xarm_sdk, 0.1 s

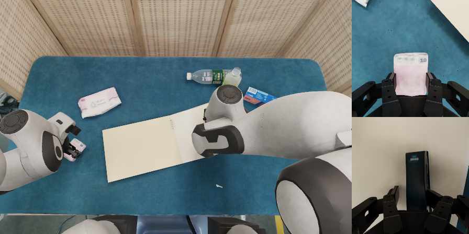R 426 -142 28, -1 0 -100, -95 -33 1, 42. L 319 397 58, 0 0 -100, -54 -84 0, 45. Camera 153 6 883, 36 -1 -93, 3 -100 2
right.set_servo_cartesian([425.7, -141.9, 27.7, 179.7, 0.1, -71.0])
right.set_gripper_position(422)
left.set_servo_cartesian([319.4, 397.0, 58.2, -179.9, -0.2, -32.6])
left.set_gripper_position(447)

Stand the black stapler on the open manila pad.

right.set_servo_cartesian([415.1, -146.2, 30.6, 179.7, 0.1, -71.0])
right.set_gripper_position(423)
left.set_servo_cartesian([319.3, 397.0, 58.2, -179.9, -0.1, -32.7])
left.set_gripper_position(46)
